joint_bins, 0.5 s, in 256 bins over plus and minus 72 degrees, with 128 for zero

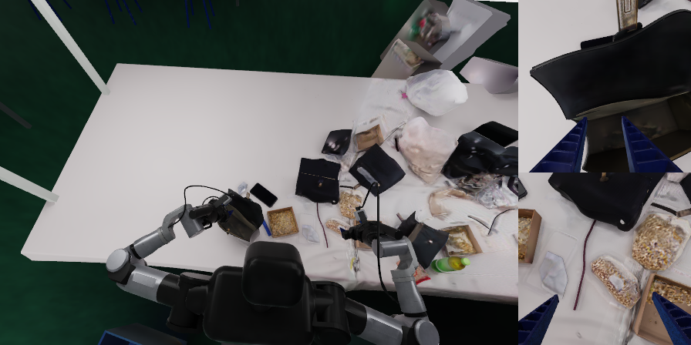R joints 22 -73 -31 -119 -85 63 -102, 346 -416 218, 54 22 -82, 39 -92 1, 103. L joints -22 77 -18 -133 66 55 81, 388 174 222, 50 -44 -75, -72 -69 -7, 41. Camera 18 12 1338, 46 2 -89, 7 -100 1

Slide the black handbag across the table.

128 128 128 128 128 128 128 255 135 117 117 131 94 137 119 96
